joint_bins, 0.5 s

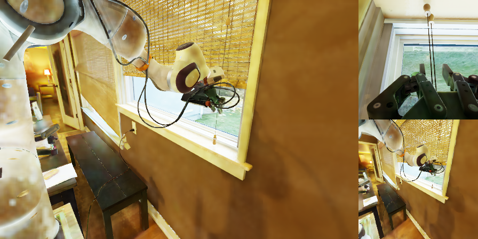R joints 1 4 -4 -118 -1 162 2, 711 -43 193, 64 -4 -77, 6 100 0, 31. Camera 57 -457 384, 67 68 -30, 72 -69 2

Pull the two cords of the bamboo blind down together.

128 74 128 95 122 106 130 255
